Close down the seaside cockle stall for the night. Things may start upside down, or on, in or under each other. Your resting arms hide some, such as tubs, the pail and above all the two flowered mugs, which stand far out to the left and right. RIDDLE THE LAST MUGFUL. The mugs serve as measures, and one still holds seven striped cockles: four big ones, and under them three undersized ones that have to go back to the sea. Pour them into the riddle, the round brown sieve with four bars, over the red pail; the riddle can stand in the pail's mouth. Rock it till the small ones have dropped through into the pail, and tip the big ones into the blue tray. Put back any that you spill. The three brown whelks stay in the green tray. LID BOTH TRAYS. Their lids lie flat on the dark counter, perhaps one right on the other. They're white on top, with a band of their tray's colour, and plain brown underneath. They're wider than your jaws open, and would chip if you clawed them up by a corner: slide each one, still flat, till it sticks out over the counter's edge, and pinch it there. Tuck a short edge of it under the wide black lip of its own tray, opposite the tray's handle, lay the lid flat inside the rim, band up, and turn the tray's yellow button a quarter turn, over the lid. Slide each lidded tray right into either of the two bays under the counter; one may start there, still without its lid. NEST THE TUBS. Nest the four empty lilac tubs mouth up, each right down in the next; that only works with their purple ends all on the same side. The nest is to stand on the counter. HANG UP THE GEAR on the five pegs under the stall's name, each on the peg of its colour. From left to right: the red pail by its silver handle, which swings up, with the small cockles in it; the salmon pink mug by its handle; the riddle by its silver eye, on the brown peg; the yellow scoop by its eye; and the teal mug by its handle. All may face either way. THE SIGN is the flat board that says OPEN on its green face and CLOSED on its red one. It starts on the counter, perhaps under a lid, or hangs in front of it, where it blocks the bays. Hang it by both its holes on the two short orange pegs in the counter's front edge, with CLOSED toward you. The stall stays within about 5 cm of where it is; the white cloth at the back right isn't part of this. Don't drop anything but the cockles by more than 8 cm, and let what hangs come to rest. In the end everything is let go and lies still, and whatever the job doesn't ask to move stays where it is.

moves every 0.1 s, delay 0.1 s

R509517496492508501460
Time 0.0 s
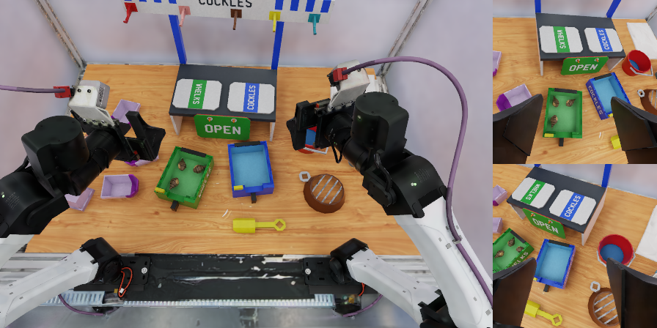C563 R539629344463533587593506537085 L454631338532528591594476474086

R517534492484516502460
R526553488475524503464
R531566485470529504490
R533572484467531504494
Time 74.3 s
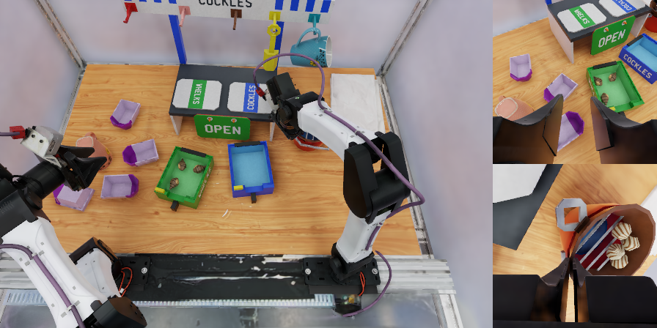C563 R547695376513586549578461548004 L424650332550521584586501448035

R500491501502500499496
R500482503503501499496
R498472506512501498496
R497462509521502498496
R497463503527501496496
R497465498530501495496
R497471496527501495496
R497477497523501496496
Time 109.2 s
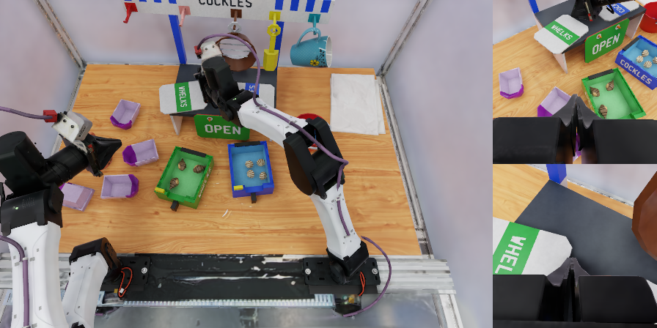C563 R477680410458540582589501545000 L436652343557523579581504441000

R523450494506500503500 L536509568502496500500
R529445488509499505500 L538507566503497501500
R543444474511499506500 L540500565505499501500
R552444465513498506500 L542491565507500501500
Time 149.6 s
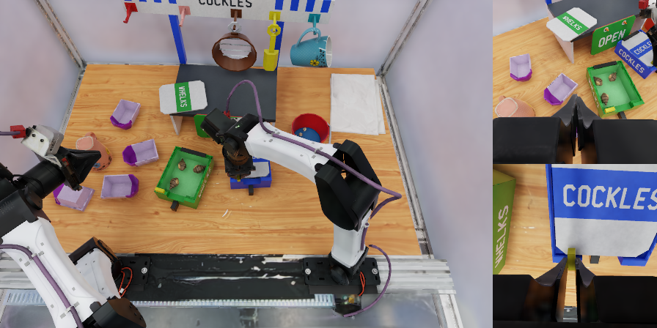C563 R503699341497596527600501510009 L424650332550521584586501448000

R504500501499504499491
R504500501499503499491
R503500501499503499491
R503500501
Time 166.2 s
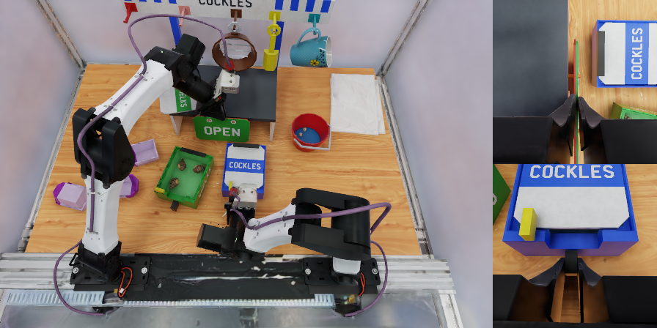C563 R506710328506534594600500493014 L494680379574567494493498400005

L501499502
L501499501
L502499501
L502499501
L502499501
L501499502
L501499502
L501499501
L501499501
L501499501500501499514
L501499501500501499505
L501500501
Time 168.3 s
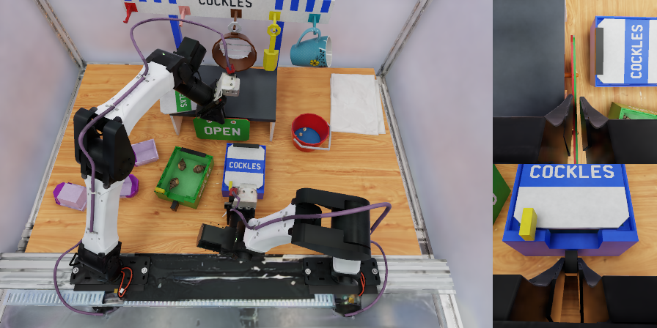C563 R506710328506534594600500493014 L493683378573568492493496400009

L502502502
L502502501
L502502501
L502501501
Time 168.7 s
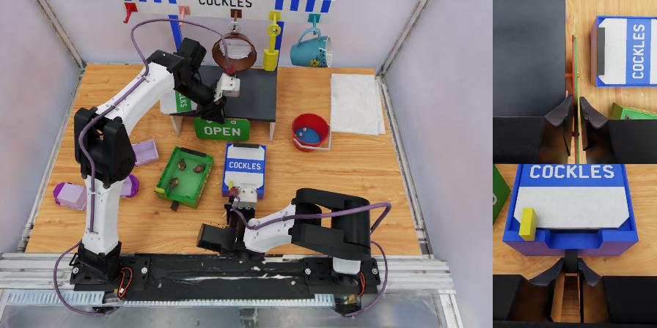C563 R506710328506534594600500493014 L494683378573568493493496400009

L502498501
L502497501
L502497501
L501497502
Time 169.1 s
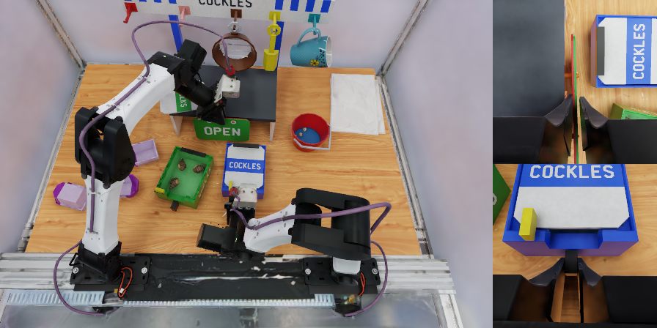C563 R506710328506534594600500493014 L494684378573568492493496400009

L501496502
L501496502
L501497502
L501497502
L501497502
L501497502
L501497502
L501497501
L500497501
L501497501
L500497501
L500497501
L500497501
L500498501
L500498501
L500498501501500500491
L500498501501500500491
hold
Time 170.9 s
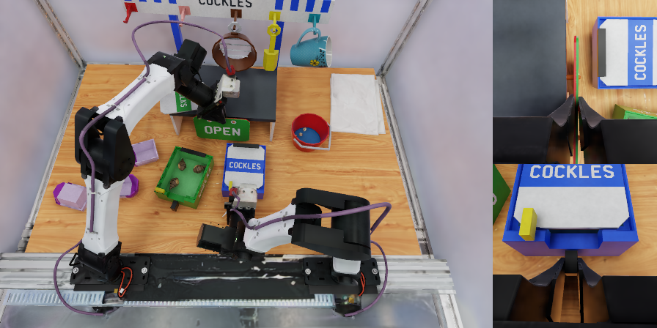C563 R506710328506534594600500493014 L494684379574567493493497400005

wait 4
L499498498
L500498496
L499498493
L499500490
L498500487
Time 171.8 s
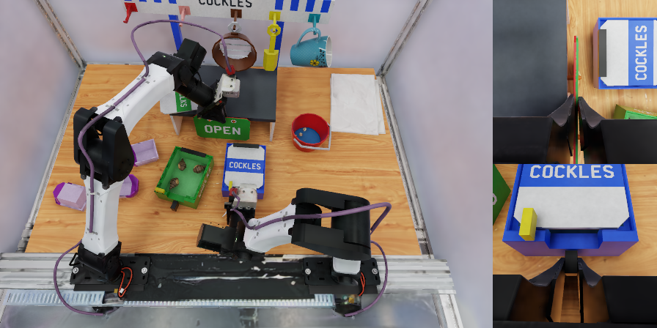C563 R506710328506534594600500493014 L494683379574567494492499400005

L497499484
L496500486497499501496
L497500489496499501496
L498501493496498501496
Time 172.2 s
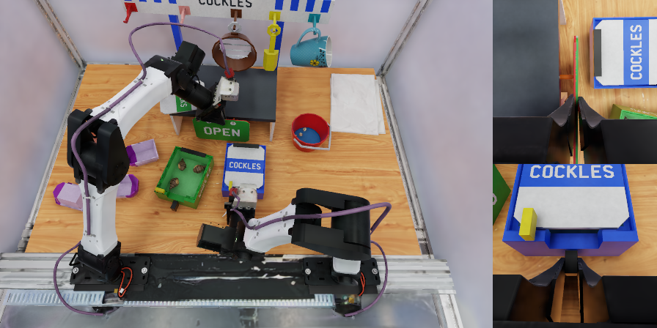C563 R506710328506534594600500493014 L494682376575566495492501400005

L498505494495499502496
L496498488492499503496
L494488482490499504496
L494473484493497504496
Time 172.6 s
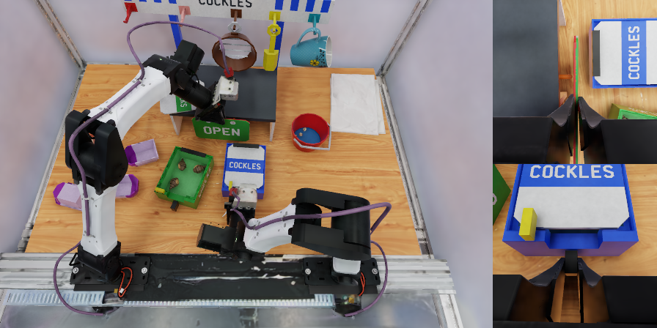C563 R506710328506534594600500493014 L494681376574567495492501400005

L495462490496496504496
L492451492507490505496
L489443492516485506496
L480442482526477508496
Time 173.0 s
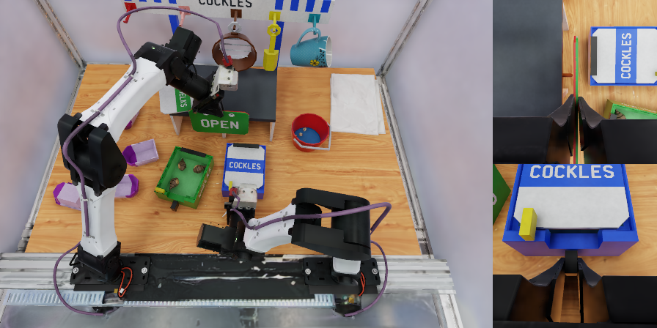C563 R506710328506534594600500493014 L493669375573568500495505400005

L476440479534472508496
L472452484537468508496
L472460495539467507496
L473476513540466506496
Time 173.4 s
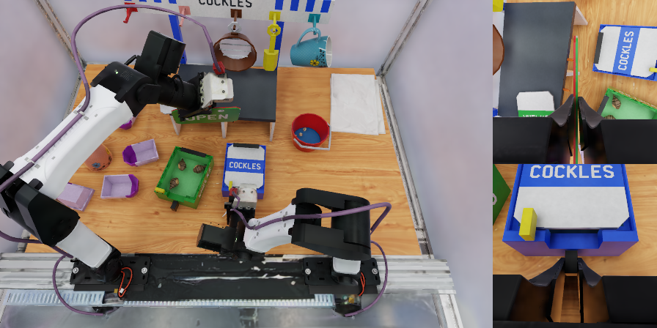C563 R506710328506534594600500493014 L487648361566566535511538408005

L473488523539465506496
L474499530537467505496
L475502532536468504496
L479510527528476505496
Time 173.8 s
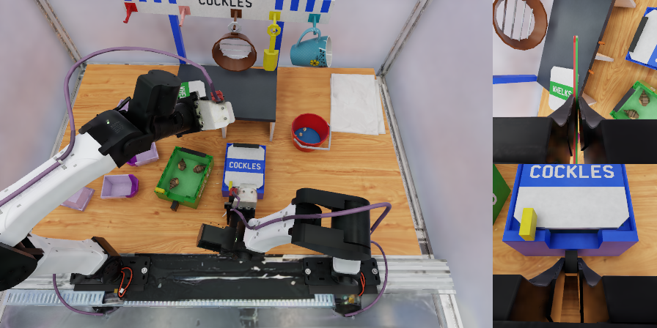C563 R506710328506534594600500493014 L481647360550552569526567431005

L485516519520483506496
L490508515513488504496
L494500512509492501496
L496494510507494500496
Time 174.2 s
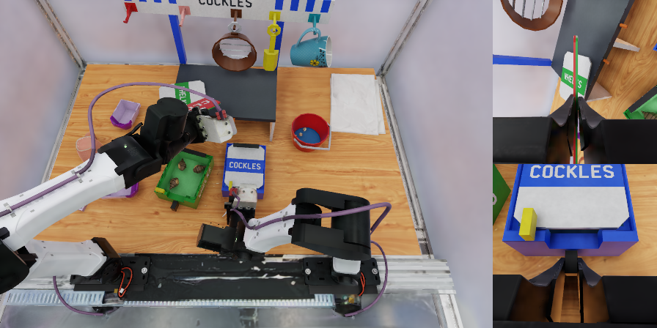C563 R506710328506534594600500493014 L476654363538543582528579446005

L497495509505495499496
L497500507503495500496
L497503506502495501496
L497504505501496501496
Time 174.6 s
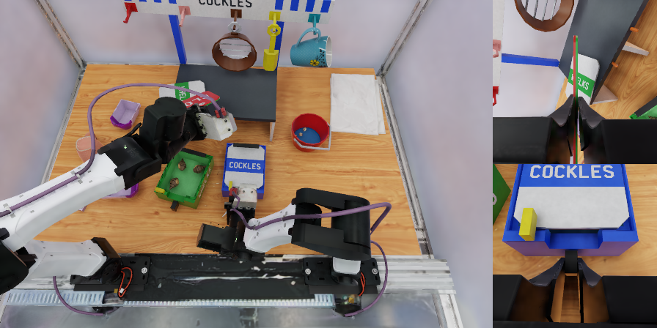C563 R506710328506534594600500493014 L476651364537538585531581450005

L499506504500497502496
L501507503
L502507502
L502506500
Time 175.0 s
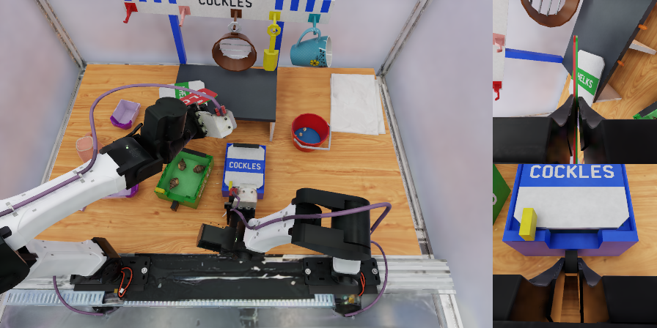C563 R506710328506534594600500493014 L475651365533537587532582453005

L501502499
hold
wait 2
R496499510500499502490
R492497521500498504490
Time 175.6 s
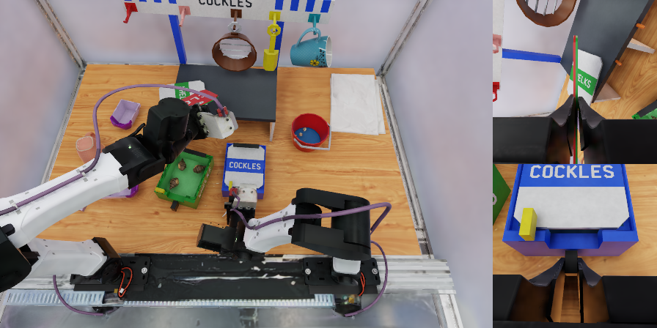C563 R506710328506534594600500494014 L476652366533538586531582452005

R493497529500498504490
R494497534501498504490
R495497535502498503490
R494496535502497503490
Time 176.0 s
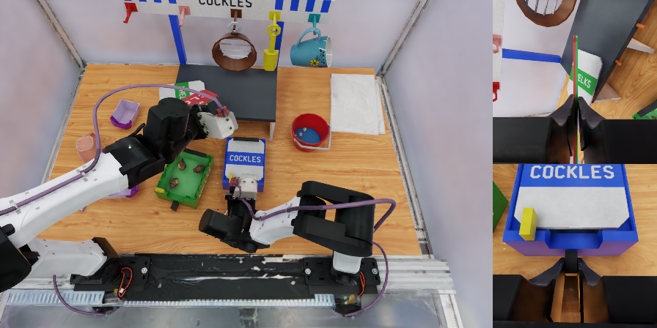C563 R507710335505535593600500494014 L476652366533538586531582452005

R494496540502497503490
R494496545502497503490
R494497549503498504490
R495498550503498504490
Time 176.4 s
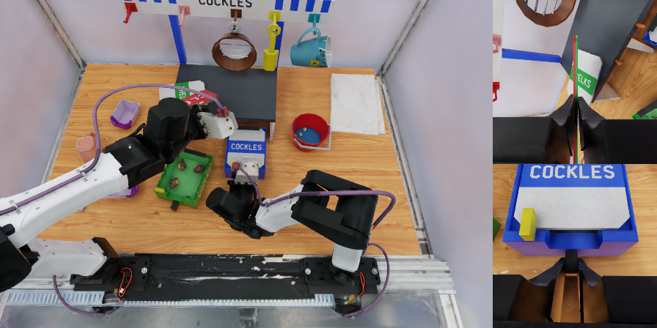C563 R508710346505536593600498495014 L475652366533538586531582452005

R494498550503498503490
R494498551502498502490
R494499551502498502490
R495500551502497502490
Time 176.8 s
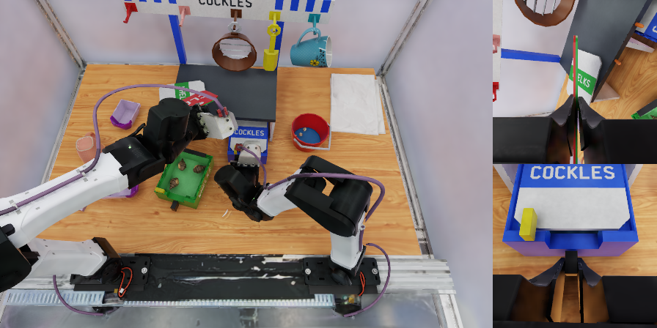C563 R510710359506536593600499494014 L476652365533539586531582452005

R497500547502499502490
R498500543502500502490
R497500530502500502490
R495500519502499502490
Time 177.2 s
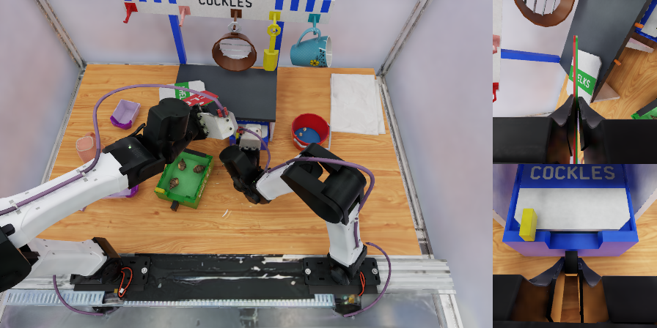C563 R511710372507536593600498493014 L476652365533539586531582451005

R494500511502499503520
R494500509503499503520
R494500509503499503519
R493500508503499504500
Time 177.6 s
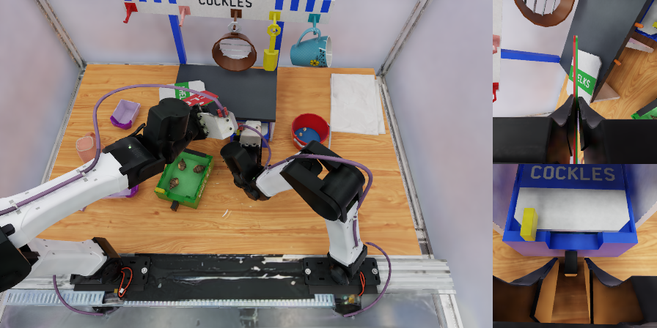C563 R511710373508536593600497493032 L476652365533539586531582451005

R492498508503499505500
R493497506503499505500
R494497505502500504500
R493485507513500505500
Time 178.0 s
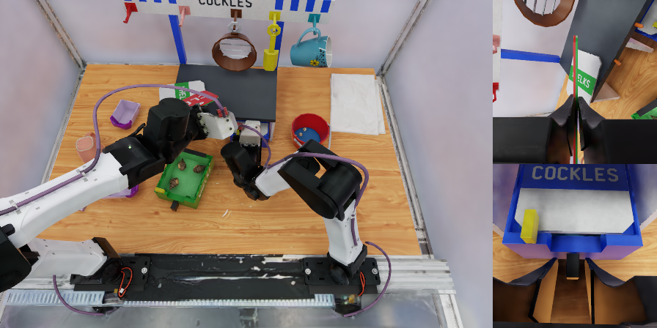C563 R511711374507535593600498493033 L476652365533539586531582451005

R492473509524501507500
R495479509525500504500
R502488507522501500500
R505495510513501498500
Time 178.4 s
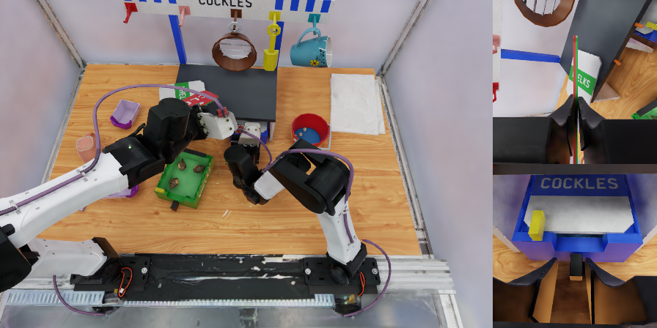C563 R509710378505522597600502494033 L476652365533539586531582451005

R506499515505500498500
R506497519502501499500
R504494525
R503496525
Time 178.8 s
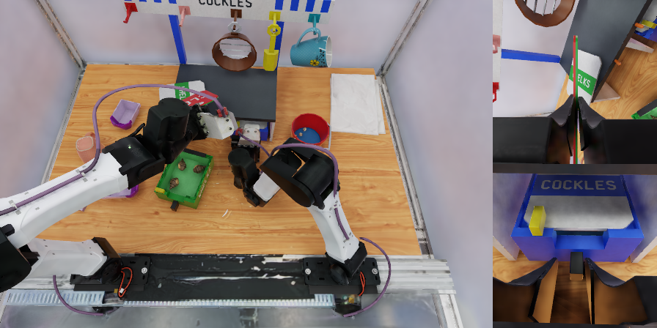C563 R510710382505515599600500494033 L476652365533538586531582452005

R502498520
R501500515
R501502512499500499500
R501503507
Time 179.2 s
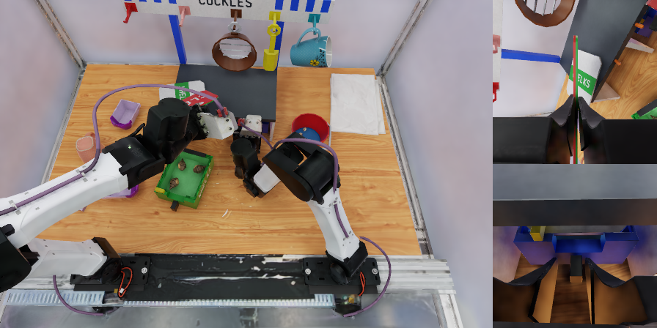C563 R510708389506513599600502494033 L476652365533538586531582452005

R501503505
R502503505
R502503505
R502502505
R502503505
R502503505
R502503505
R501500495
R501498485500502500500
R500498474
R499497464
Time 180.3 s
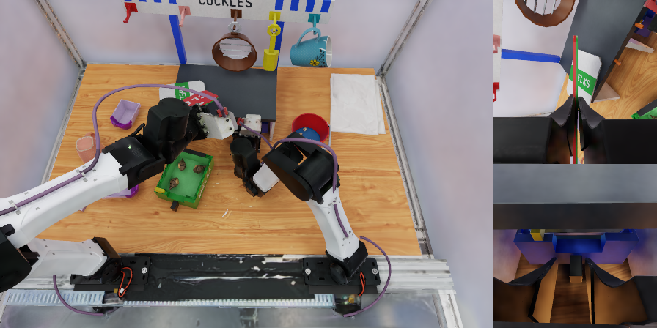C563 R511709388507513599600501493033 L476652365533538586531582452005

R496493462500500501500
R493487467501498502500
R503480472500494502500
R514473475499491502500
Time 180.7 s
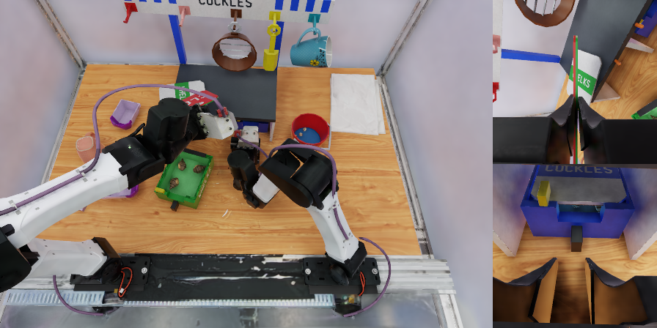C563 R509711379505515599600497495033 L476652365533538586531582452005

R526464470497487501500
R530457466496483500500
R538460461494482498500
R540468456491480495500
